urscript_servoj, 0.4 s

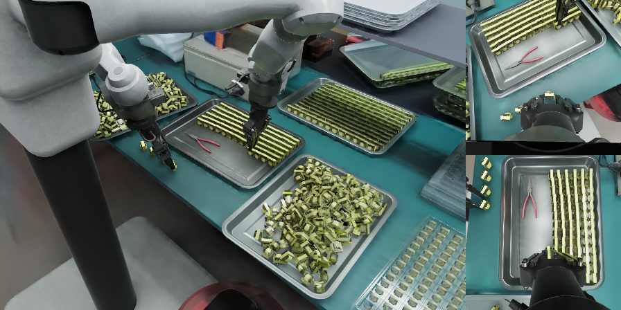R joints 27 51 -101 86 42 -26 -35, 455 -169 27, -1 14 -99, 100 7 0, 10. L joints 15 -67 73 -110 -110 16 -76, 253 -43 16, 28 -12 -95, -42 -91 -1, 27. Camera -222 -745 764, 55 53 -65, 69 -72 0
servoj([0.4744, 0.8948, -1.7703, 1.5068, 0.7353, -0.4534, -0.6190]) # right
rq_move(226) # right
servoj([0.2546, -1.1631, 1.2815, -1.9180, -1.9115, 0.2750, -1.3292]) # left
rq_move(179) # left

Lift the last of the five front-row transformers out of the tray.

servoj([0.4728, 0.9003, -1.7755, 1.4979, 0.7337, -0.4485, -0.6226]) # right
rq_move(255) # right
servoj([0.2070, -1.1684, 1.3160, -1.9446, -1.9413, 0.2371, -1.3334]) # left
rq_move(147) # left
